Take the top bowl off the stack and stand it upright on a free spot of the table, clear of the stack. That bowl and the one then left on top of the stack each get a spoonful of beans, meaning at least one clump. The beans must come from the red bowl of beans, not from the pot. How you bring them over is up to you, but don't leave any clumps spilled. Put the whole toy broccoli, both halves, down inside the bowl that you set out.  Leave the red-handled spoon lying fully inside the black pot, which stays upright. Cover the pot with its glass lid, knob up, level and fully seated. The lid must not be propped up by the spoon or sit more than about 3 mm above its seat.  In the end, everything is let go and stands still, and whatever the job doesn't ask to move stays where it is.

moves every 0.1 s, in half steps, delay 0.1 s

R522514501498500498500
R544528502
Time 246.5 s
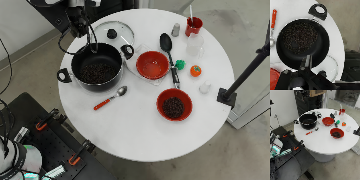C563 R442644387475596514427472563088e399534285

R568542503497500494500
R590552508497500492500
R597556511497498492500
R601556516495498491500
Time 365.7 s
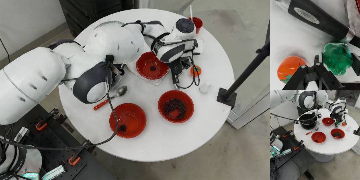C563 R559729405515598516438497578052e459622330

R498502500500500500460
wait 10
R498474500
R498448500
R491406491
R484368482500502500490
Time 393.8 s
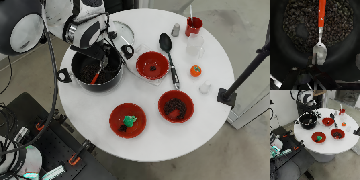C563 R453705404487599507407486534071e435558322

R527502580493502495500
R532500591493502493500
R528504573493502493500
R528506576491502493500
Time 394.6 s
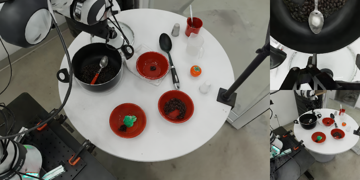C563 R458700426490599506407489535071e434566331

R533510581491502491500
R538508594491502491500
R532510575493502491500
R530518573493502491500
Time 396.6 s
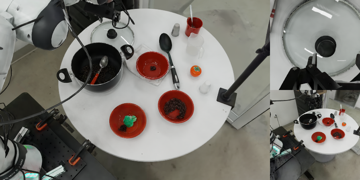C563 R466704452497600503407496536071e432589347

R510512501493500491500
R508512503495502493500
R504508503
R504504503
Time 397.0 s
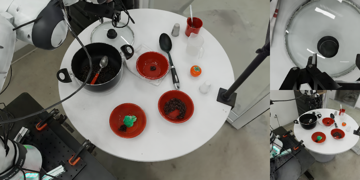C563 R466705452500600500407500536071e432591348

hold
hold
hold
hold
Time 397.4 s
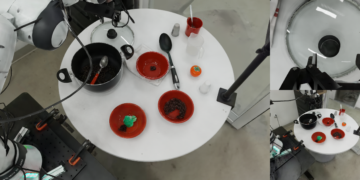C563 R467706453501600500407501536071e431592349

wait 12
R500518502
R501536506
R503556510
R506564515
R509562521
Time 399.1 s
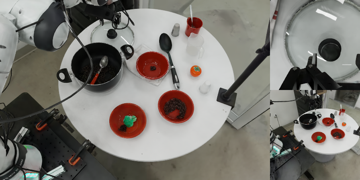C563 R467710451500600498407500537071e432594349

R511554526
R510544528506498499500
R510536528506498497500
R510530530506498497500
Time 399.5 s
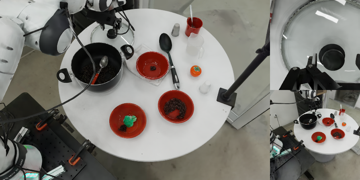C563 R467717451499600497407500537071e432600350

R508528529508498497500
R508528527508496497500
R506528527506496497500
R506526527506496497500
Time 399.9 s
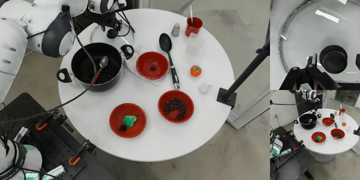C563 R467720451498600497407499538071e432602351

R506520527507496495500
R507516525507496495500
R507510525507496495500
R507508525507496495500
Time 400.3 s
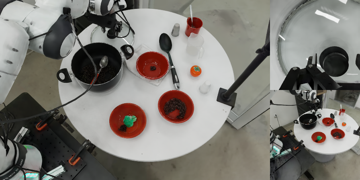C563 R467722451498600497407499538071e432604351

R507508525507496495500
R507508525507496495500
R507510519506496497500
R506508513
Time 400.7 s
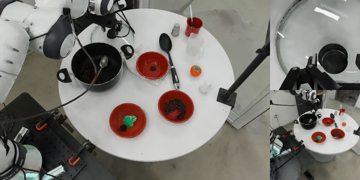C563 R467722453499600499407499537071e432605351

R505506507
R504500503
hold
hold
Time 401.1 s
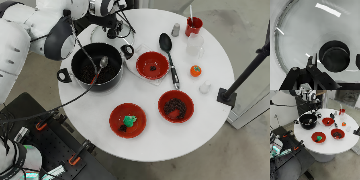C563 R468723455500600501407500536071e432607352

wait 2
R496500497
R496500497
R496500497
R496500497
R498500498
R499500496
hold
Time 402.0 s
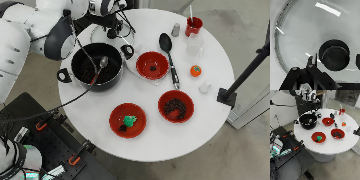C563 R468723455500600501407500536071e432607352

hold
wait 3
R498498498498500500460
R498498498498500500460
R498498498498500500460
